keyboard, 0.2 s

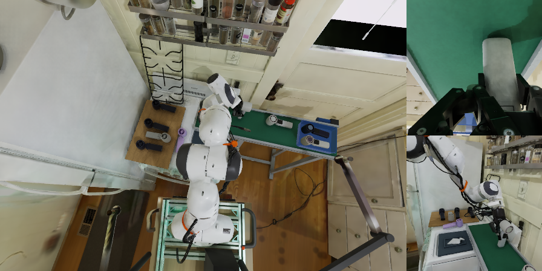R 230 1015 484, 57 81 -15, 22 3 98, 39. Camera 1152, -1 95 31, 100 1 0

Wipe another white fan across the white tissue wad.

> x39
